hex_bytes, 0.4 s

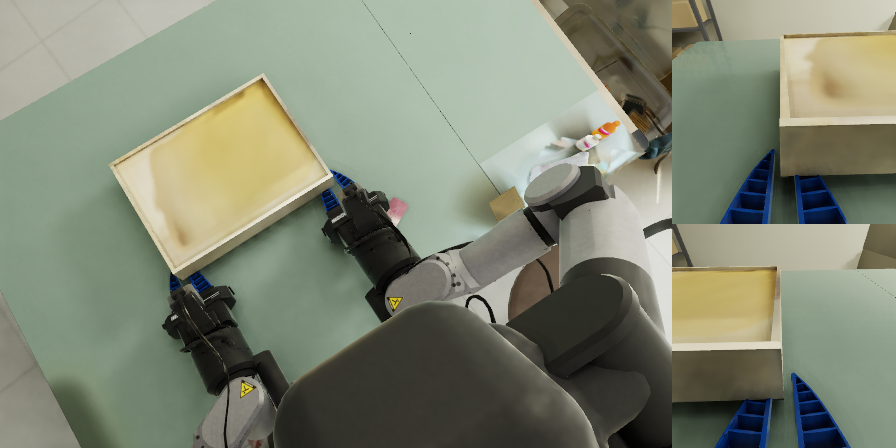R -12 967 264, -50 35 79, 85 0 53, 18. L -271 968 96, -51 36 79, 84 0 54, 17. Camera 983, 0 98 19, 100 0 0

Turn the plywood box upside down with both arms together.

80480B808800800800D1D8038097FF800800800D3D
